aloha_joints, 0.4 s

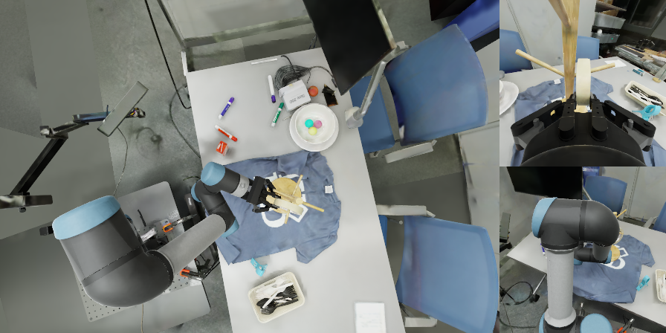R joints -170 -63 127 -198 -136 27, 557 56 200, 61 -62 -50, -65 -75 14, 24. Camera 492 162 1084, 2 6 -100, 94 -35 0
[-2.966, -1.105, 2.213, -3.458, -2.365, 0.466, 0.28]

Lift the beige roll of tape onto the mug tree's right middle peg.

[-2.964, -1.107, 2.213, -3.451, -2.372, 0.474, 0.64]
